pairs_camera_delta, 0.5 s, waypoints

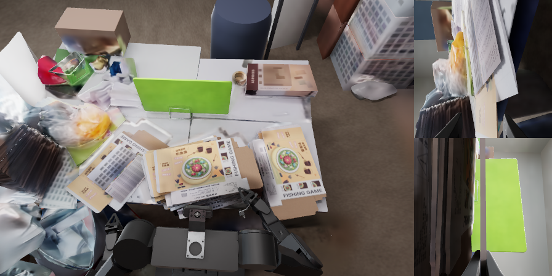R 178 279 1327, -71 -60 37, -2 -51 -86, 4. L -493 425 1323, -19 -70 69, 4 70 72, 33. Camera 1410, 1 -51 -86

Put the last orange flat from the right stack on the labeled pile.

R: position x=-24 y=-14 z=+8 rotation rx=+0.1 ry=-3.8 rz=-3.4 grip=-4 | L: position x=+0 y=+1 z=+0 rotation rx=+0.2 ry=-0.2 rz=+0.0 grip=+1
